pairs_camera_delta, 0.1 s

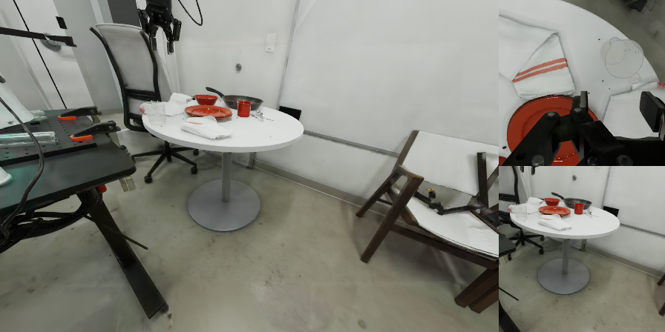R -312 -417 567, -22 81 55, -96 -26 1, 55. Camera 257, 11 -85 -52

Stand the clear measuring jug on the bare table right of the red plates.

position x=-13 y=+27 z=+24 rotation rx=+0.4 ry=-3.2 rz=-2.5 grip=-6
